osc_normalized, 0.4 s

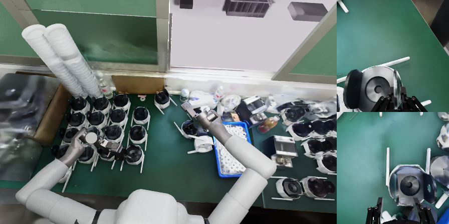R 533 -172 155, 24 19 -95, 63 -78 0, 56. L 317 204 114, -23 -68 -70, -95 32 0, 12. Camera 79 -39 1172, 48 1 -88, 6 -100 2

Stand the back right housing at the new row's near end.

[0.001, -0.001, 0.000, -0.004, -0.001, -0.001, -0.59, 0.002, -0.001, -0.007, -0.001, 0.004, 0.001, -0.04]
